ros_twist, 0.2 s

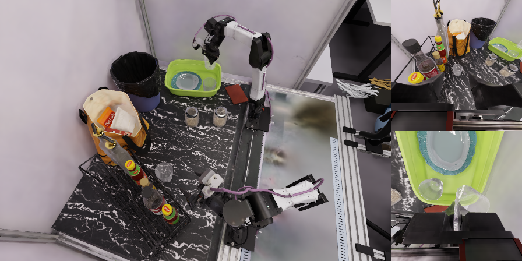R 332 -504 175, 39 5 -92, 29 -95 7, 6. L 213 281 344, 91 -41 -9, -41 -91 1, 69. Camera 142 451 972, 15 -49 -86, -96 -28 0

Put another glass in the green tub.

right_twist: {linear: {x: 0.000, y: -0.004, z: -0.116}, angular: {x: 0.02, y: 0.09, z: -0.06}}
right_gripper: {position: 0.000}
left_twist: {linear: {x: 0.000, y: 0.000, z: 0.000}, angular: {x: 0.00, y: 0.00, z: 0.00}}
left_gripper: {position: 0.070}
